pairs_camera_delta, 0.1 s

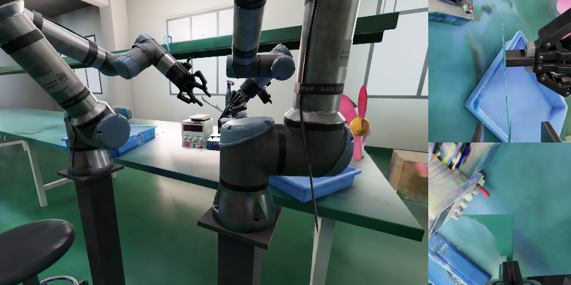R 56 -131 876, -65 64 41, 23 68 -70, 4. L -37 -172 815, 74 65 17, 65 -62 -44, 49. Camera 302, 0 -97 -25

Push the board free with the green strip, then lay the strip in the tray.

R: position x=+0 y=+0 z=+0 rotation rx=-0.1 ry=+0.1 rz=+0.1 grip=-4 | L: position x=-2 y=+2 z=+2 rotation rx=+0.0 ry=-0.1 rz=+0.4 grip=-42
